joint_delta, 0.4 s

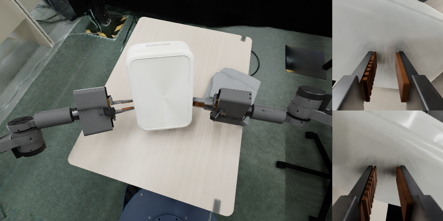R joints -1 48 -77 2 -38 -28, 535 -96 118, 25 96 -15, 17 11 98, 18. L joints 6 38 -90 -2 -29 -11, 523 126 123, 31 -92 -24, -77 -9 -63, 17. Base. Head 0 67. Camera 302 0 595, 39 1 -92, 0 -100 -1

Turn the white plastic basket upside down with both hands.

R524475452438575684499 L447535540661508200500 B500500500 E500500
